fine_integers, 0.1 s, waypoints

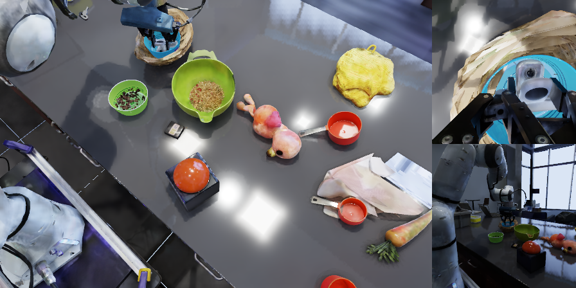R 592 156 66, -3 4 -100, -47 88 5, 44. Camera 172 -426 723, 34 29 -89, 63 -77 -1
59241,15575,6648,7583,-30315,-694,4362

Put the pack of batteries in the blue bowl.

58467,14942,10648,7661,-30327,-699,4609
